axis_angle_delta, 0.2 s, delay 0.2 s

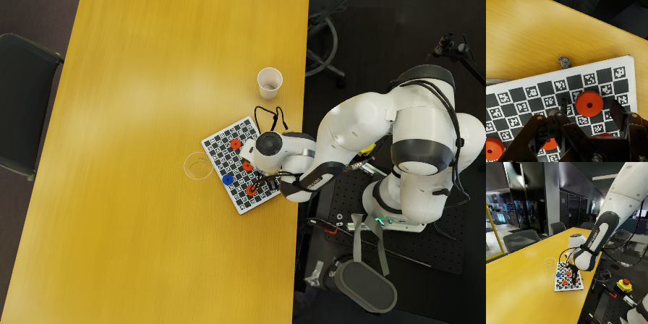R 393 32 36, -5 -5 -100, -51 86 -1, 56. Camera 370 421 1404, 8 -29 -95, -96 -29 0

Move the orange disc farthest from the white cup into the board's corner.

position: -0.2 0.0 -0.4; rotation: -0.40 -0.13 -0.91 1.2; gripper: 5.6
